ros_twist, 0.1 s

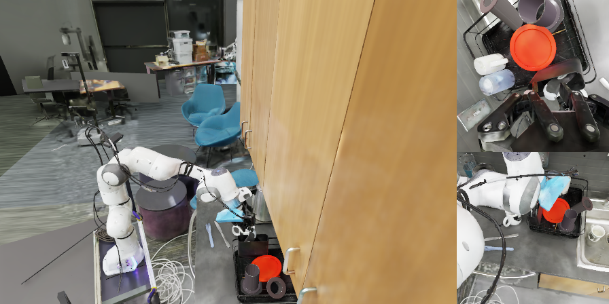R 538 -375 262, 31 -28 -91, -58 70 -42, 42. Camera 81 -1112 1205, 37 77 -51, 90 -43 0

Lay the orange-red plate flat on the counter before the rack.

twist: {linear: {x: 0.001, y: -0.083, z: -0.099}, angular: {x: -0.18, y: 0.16, z: 0.13}}
gripper: {position: 0.042}
